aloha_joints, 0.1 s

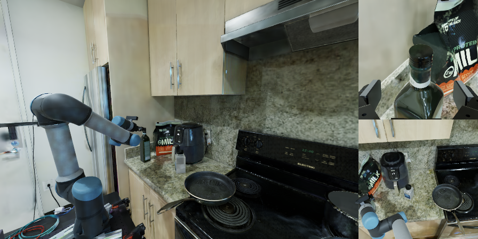R joints -156 -96 130 -189 -80 -5, 424 382 296, 74 52 -42, 58 -82 0, 75. Camera -30 -754 568, 60 78 -15, 79 -61 -1
[-2.725, -1.669, 2.276, -3.302, -1.394, -0.088, 0.88]

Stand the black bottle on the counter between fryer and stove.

[-2.705, -1.551, 2.217, -3.363, -1.412, -0.077, 0.88]
